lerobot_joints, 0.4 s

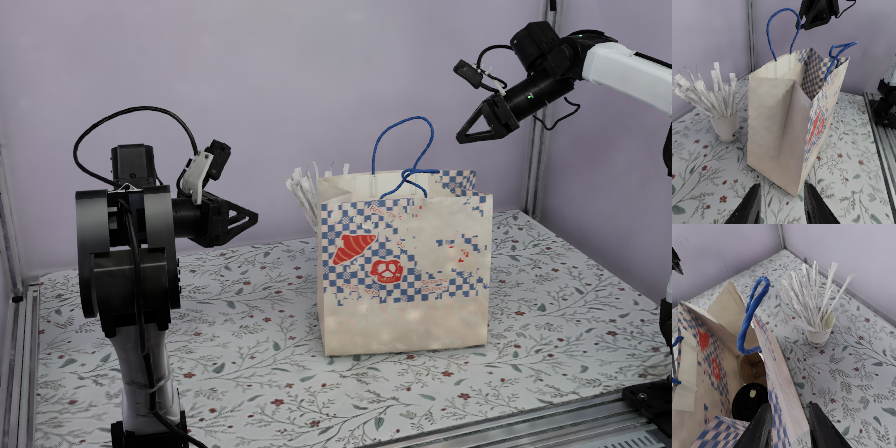R joints 14 97 106 -57 -41 -24, 381 -188 330, 34 75 -57, 85 -51 -16, 24. L joints -5 70 49 -8 64 21, 293 219 269, 29 -93 -22, -95 -32 8, 28. Camera -772 430 721, 87 -29 -40, -32 -95 0
{"right_j1.pos": 14.1, "right_j2.pos": 97.3, "right_j3.pos": 105.6, "right_j4.pos": -56.7, "right_j5.pos": -40.5, "right_j6.pos": -24.2, "right_grip.pos": 27, "left_j1.pos": -5.1, "left_j2.pos": 70.2, "left_j3.pos": 49.1, "left_j4.pos": -8.1, "left_j5.pos": 64.3, "left_j6.pos": 21.1, "left_grip.pos": 31}

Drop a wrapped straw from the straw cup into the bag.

{"right_j1.pos": 12.5, "right_j2.pos": 111.5, "right_j3.pos": 104.7, "right_j4.pos": -37.1, "right_j5.pos": -55.4, "right_j6.pos": -23.9, "right_grip.pos": 27, "left_j1.pos": -5.2, "left_j2.pos": 70.0, "left_j3.pos": 49.4, "left_j4.pos": -8.2, "left_j5.pos": 64.5, "left_j6.pos": 21.2, "left_grip.pos": 31}
